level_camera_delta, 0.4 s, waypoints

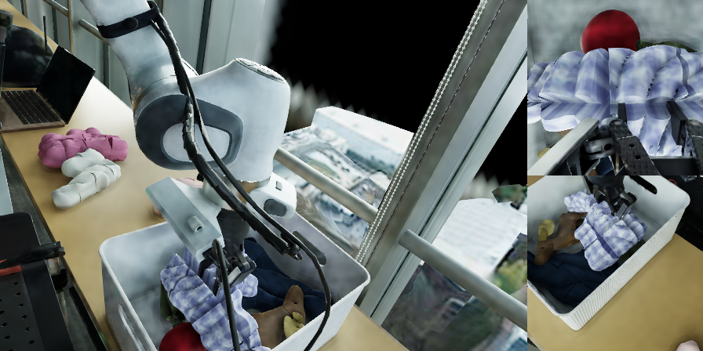R 10 425 387, -2 100 -2, -64 0 77, 40. Camera 554, 11 48 87, 97 -22 0

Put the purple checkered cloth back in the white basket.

R497517499502497499461
